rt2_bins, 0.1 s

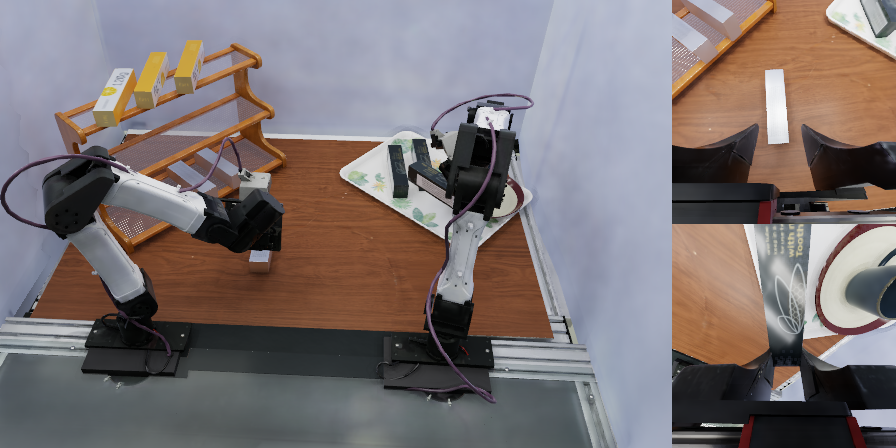R 341 -372 122, 26 21 -94, 66 -75 1, 36. L 231 89 99, 87 -5 -50, -5 -100 1, 66. Camera -719 -123 1005, 74 3 -67, 5 -100 1

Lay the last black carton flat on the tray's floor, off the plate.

0 130 125 119 128 129 131 255 128 129 124 129 128 128 60
